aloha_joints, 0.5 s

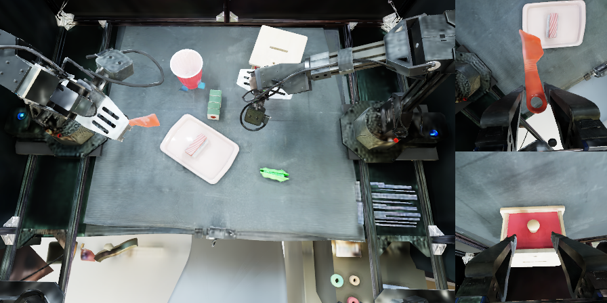R joints -3 9 18 -28 73 -63, 117 -130 106, 44 -16 -88, 32 95 -1, 47. L joints -30 -17 7 12 98 -84, -98 221 292, 17 -12 -98, -56 -83 1, 23. Camera -318 -24 836, 29 1 -96, 2 -100 -1
[-0.527, -0.291, 0.118, 0.214, 1.719, -1.474, 0.40, -0.052, 0.160, 0.309, -0.484, 1.274, -1.093, 0.81]

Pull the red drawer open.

[-0.395, -0.325, 0.145, 0.210, 1.694, -1.359, 0.12, -0.108, 0.174, 0.363, -0.512, 1.181, -1.111, 0.79]
